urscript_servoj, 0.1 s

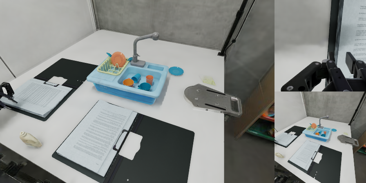R joints 68 43 -15 -132 44 183 100, 402 340 63, 27 2 -96, 96 9 27, 28. Camera 223 -369 559, 67 29 -69, 39 -92 0
servoj([1.1874, 0.7422, -0.2635, -2.3050, 0.7623, 3.1922, 1.7404])
rq_move(174)

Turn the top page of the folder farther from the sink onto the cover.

servoj([1.1320, 0.7938, -0.2176, -2.2603, 0.7765, 3.2222, 1.7462])
rq_move(173)
